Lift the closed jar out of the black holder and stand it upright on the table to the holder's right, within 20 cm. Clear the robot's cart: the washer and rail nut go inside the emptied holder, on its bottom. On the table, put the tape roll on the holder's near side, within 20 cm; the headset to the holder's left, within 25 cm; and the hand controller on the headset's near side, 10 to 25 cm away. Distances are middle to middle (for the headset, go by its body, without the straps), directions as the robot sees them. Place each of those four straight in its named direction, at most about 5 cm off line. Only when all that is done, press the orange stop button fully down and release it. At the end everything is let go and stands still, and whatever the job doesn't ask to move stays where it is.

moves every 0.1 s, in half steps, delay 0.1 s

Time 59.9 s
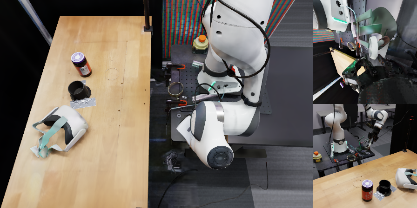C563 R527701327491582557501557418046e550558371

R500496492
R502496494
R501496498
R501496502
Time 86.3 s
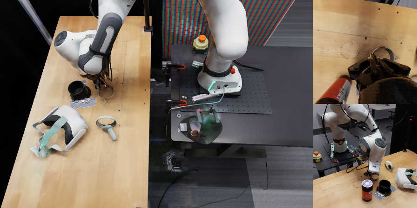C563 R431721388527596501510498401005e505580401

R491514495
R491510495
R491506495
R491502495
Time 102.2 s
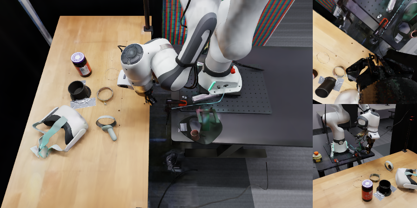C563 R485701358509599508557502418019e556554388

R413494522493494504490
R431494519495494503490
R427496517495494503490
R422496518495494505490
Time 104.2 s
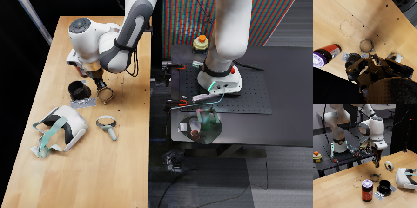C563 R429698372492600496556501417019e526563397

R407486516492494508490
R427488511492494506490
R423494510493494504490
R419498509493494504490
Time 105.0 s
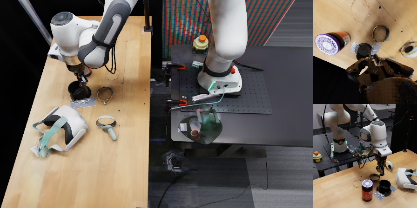C563 R408698378486599492556501417019e514571401

R456512501496492499490
R461510498498492499490
R467506499498492499490
R473502499498494499490
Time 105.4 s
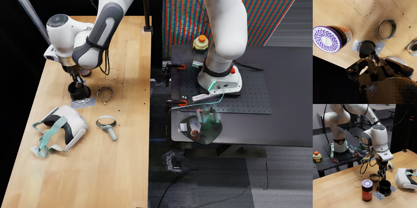C563 R402702379486599491556501417019e509575402

R478498498498494499490
R480496497500494500490
R480494497500492500490
R480494497500492500490
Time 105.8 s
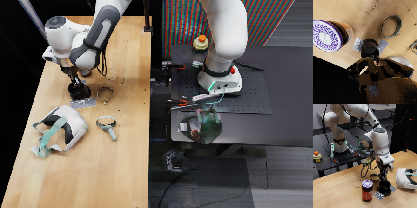C563 R399705379485598490556500417019e507578403

R485490496500494500490
R491488495501494498490
R495484495501494498490
R498482493499494498490
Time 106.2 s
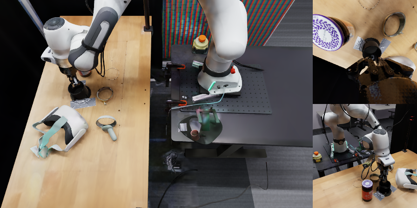C563 R397706380485598491556501417019e505580403

R500482494499494498490
R502482494499494498490
R502484494
R504486493
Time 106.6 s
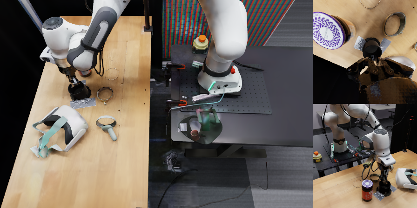C563 R396705380486599491557501418019e505580403

R504490493
R506492493
R507494498
R506494500
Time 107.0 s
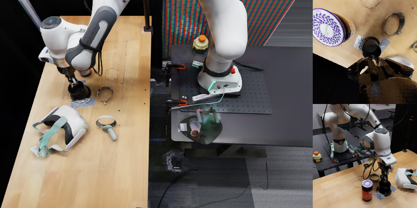C563 R396705379486599490559500419019e505580403

R506494502
R506496502
R506498502
R506500502
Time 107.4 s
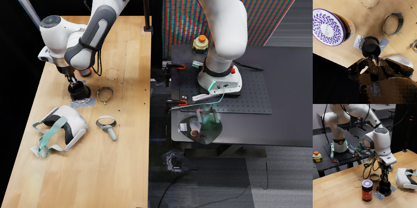C563 R396704379486598490558500419019e505580403

R506502502
R506502502
R504502501
hold
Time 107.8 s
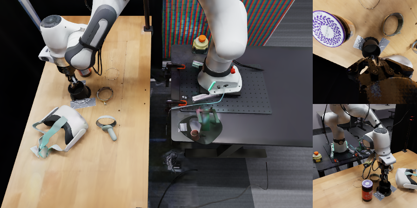C563 R396704379487599490558499419019e505579403

hold
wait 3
R496514499
R493528496
R491540495
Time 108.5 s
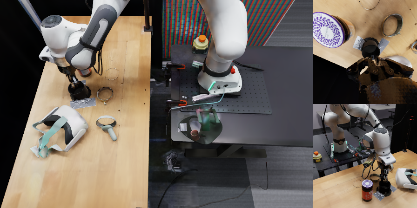C563 R397704379487599490558499419019e505579403

R485550496
R483546495
R480546497
R478544496
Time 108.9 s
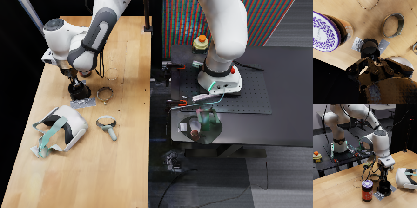C563 R398708379487599489558498419019e504581403

R476542498
R475536500
R473534499
R471532498
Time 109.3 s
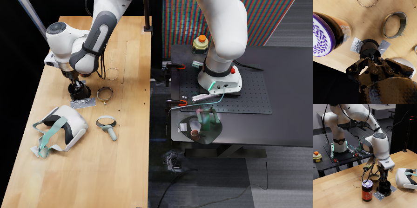C563 R398712378488599488558497419019e503582403

R471530498
R469532500
R469534500505500503490
R471530500505500503490
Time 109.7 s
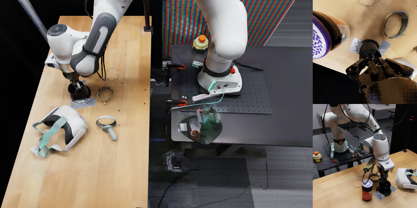C563 R398713378488598488558497419019e502583403

R471526500505498503490
R473522501
R472520503
R472518503
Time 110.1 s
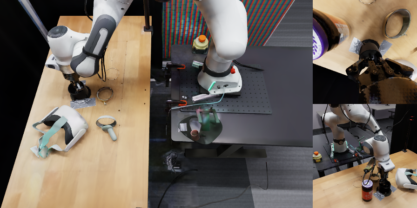C563 R398715377488598488558497419019e501585403

R472518503
R477518502
R483514502
R489508501
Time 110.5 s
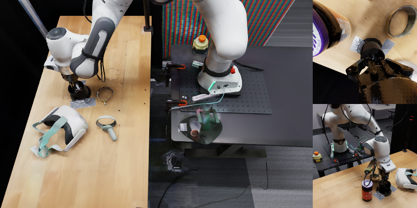C563 R395716378486599489560500420019e500586402

R496502501
hold
R502494501
R504496501
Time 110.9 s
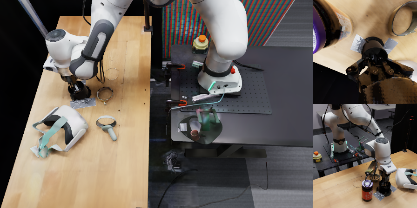C563 R394718378486598490559500419019e499588402

R506496500
R506496500
R506496500
R506496500
R506496502
R506496502
R506496502500500500514
R506496502500500500507
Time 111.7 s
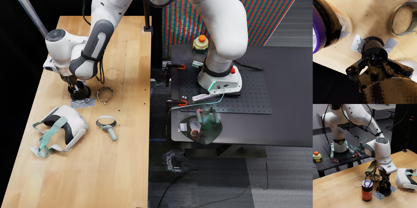C563 R394718378486598490559500419019e499588402

R506496502500500500507
R506496502500500500505
R506498500
R506498502
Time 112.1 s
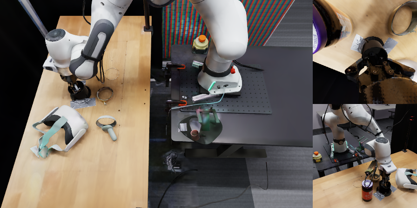C563 R394717378486598490559500419026e499588402

hold
hold
hold
hold
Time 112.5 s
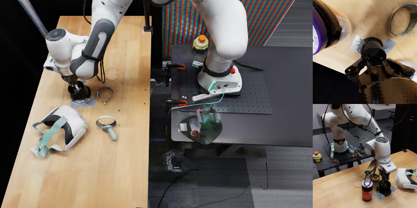C563 R395717378486599490559500419026e499587402

hold
hold
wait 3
R499456498
R499410498
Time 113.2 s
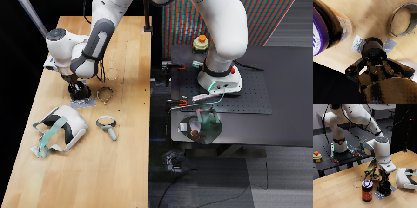C563 R395717378486598490559500419026e500586402

R511370497501500498500
R528348495502498494500
R562376494505494489520
R591416492508492486520
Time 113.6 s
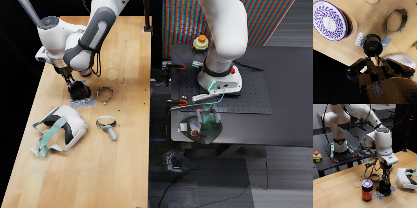C563 R393700378484598492559503420027e506579402

R608452490509490484517
R615482490510488484508
R616498492512486485500
R616504494515484483500
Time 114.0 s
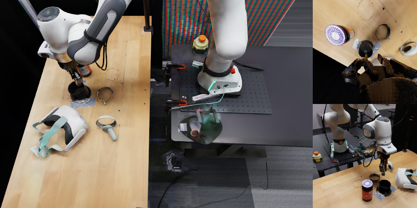C563 R406692377490599496562503422046e515570400

R586500496512486487500
R584498496513486489500
R586496496513486489500
R596498497516486488500
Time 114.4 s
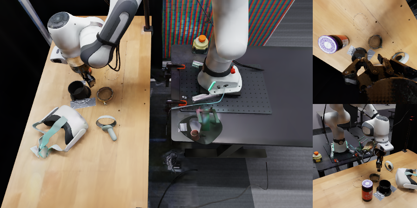C563 R421694376497600502568503427046e522566398

R576494496513488489500
R578492496513488489500
R582492495515488490500
R592494496516488488500
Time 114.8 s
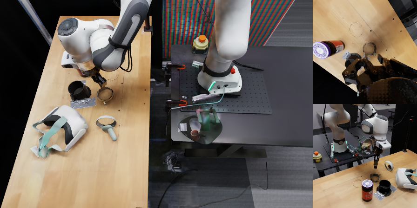C563 R432696376501600507572504431046e526563396

R572494495513490491500
R574492495513490491500
R580492497515488492500
R590494497517486490500
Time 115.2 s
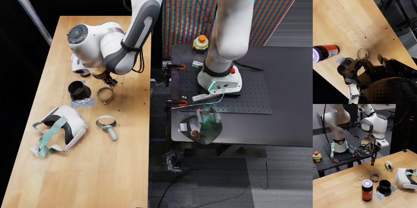C563 R444697375505599512576504435046e531560394

R569492496515490492500
R572490495515490492500
R576490496515488492500
R586492496515486490500
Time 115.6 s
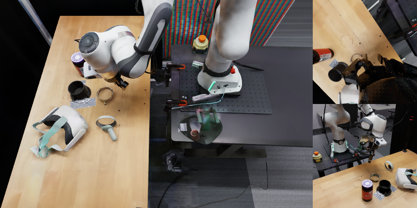C563 R456698375509598519579504439046e537558393

R565490497512490493500
R568488496514490493500
R571488497515488492500
R582490495517486490500
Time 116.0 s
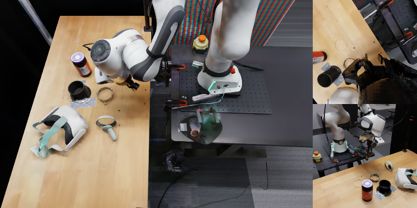C563 R468699374513596525583504444046e542556391

R562488494514488493500
R564488494514488493500
R568488496514488493500
R580490495517486492500
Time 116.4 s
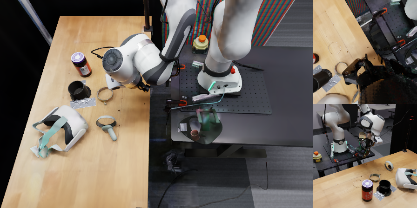C563 R479700374516594532586503449046e547555389

R560490493514488495500
R562490492514488495500
R566492493514488493500
R577496492515488492500
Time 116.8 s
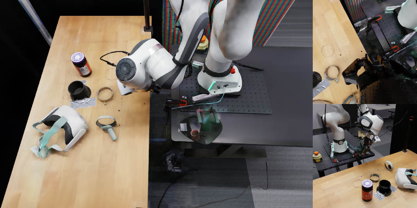C563 R491702374518591538588502453046e551554388

R556494490510490494500
R559498489509492496500
R566500487509492496500
R579506484510492494500
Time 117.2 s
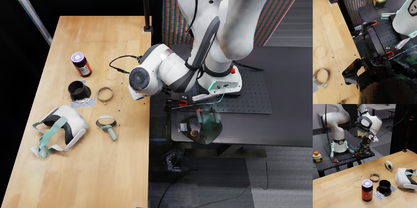C563 R502704374519588544591501458046e555554387

R560502483505494495500
R562508479503496497500
R562516477503498497500
R567524475
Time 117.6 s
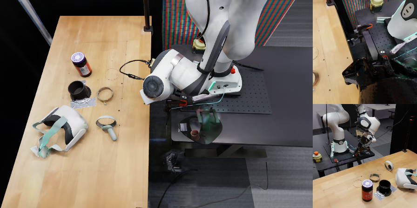C563 R513706374520585549592501461046e557554386

R553522471
R546524469
R537524469
R536524468
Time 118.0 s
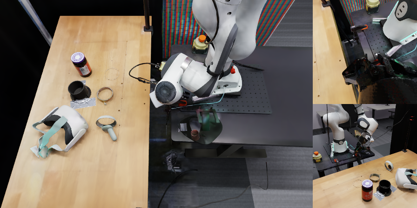C563 R522710374519584551593502462046e558554385

R534524466
R528522464
R524520465
R520518466
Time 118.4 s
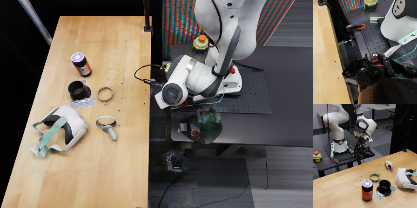C563 R526713374518584551593502462046e557554384

R520516466
R518514465
R518514465
R513512468
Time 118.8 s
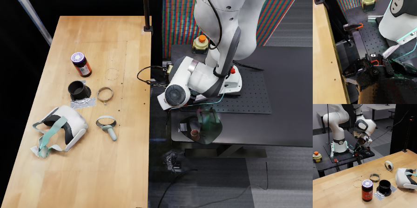C563 R529715374519584550593502462046e556554383

R508508469
R504506470
R500504469
R500504469
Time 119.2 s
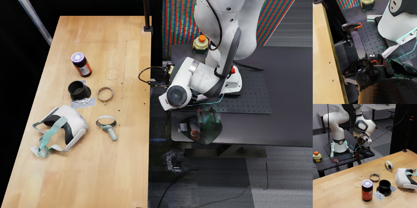C563 R530715374519584550592502462046e555554383

R500504469
R502504471
R500502475
R498502483
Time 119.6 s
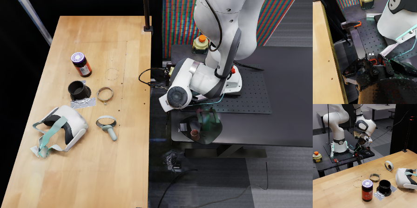C563 R530716371519585549593501462046e554555383

R498500491
hold
hold
R498498506
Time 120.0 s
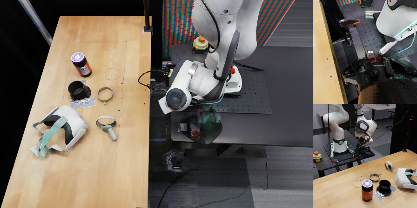C563 R530716369520585548592500462046e553555382

R498496506
R498496506
R498496506
R498496506
R499498504
R497498503
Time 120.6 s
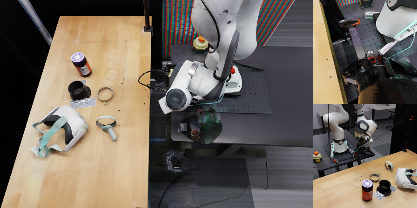C563 R531716369520585549592500462046e552555382

R497498503
R497498503
R501512513500500500494
R504524522500502500494
R506526522
R510536523
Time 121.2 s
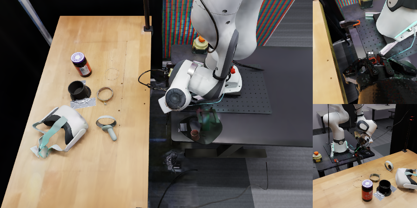C563 R530716371521584549592500461039e552555382

R511540520
R512542516
R514536510
R512534508
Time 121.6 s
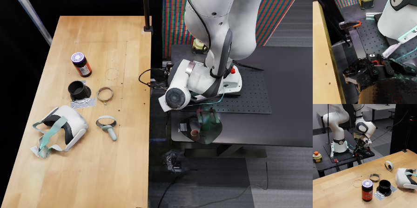C563 R531719374521584550592501460039e547556382

R512532508
R511530507
R511528505
R512526503
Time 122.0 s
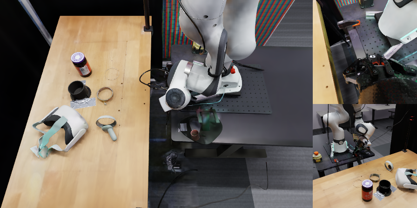C563 R531722375521584550592501460039e543557382

R512524503
R510522503
R510520501
R508518500
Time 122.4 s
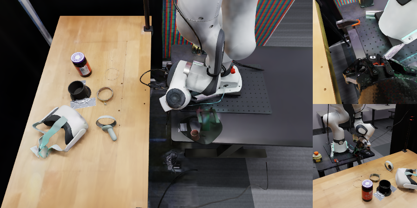C563 R532723376521584550592501460039e540558382

R509516498
R507514498
R507514498
R508512500
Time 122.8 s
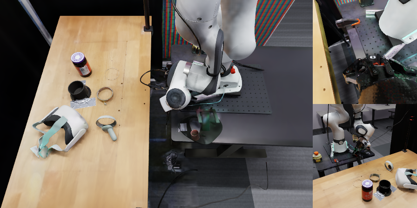C563 R532724376521584550592501461039e539559382

R508508502
R504504501
hold
hold
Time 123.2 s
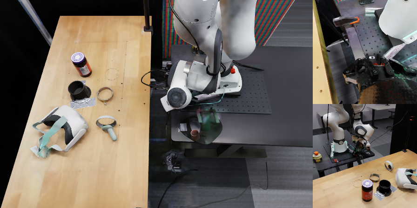C563 R533725376521585549592500461039e538559382

hold
R498500499499500502461
R498500499499500502461
R500498500500500500464
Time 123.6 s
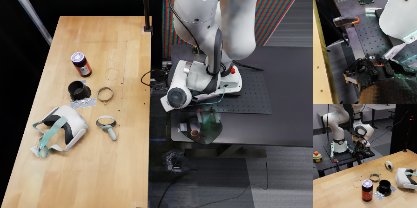C563 R532725376520585549592500461027e538559382

R504498499500500500474
R504498499501500498477
R504498499501500498477
R504498499501500498477
R504498499
R504498499
R504498499
R504498499
R504498499
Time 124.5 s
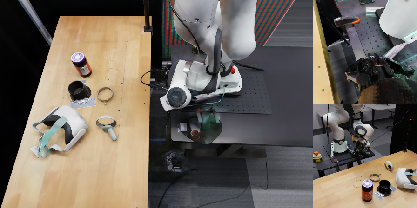C563 R532725376521585549592500460024e538559382

hold
hold
hold
hold
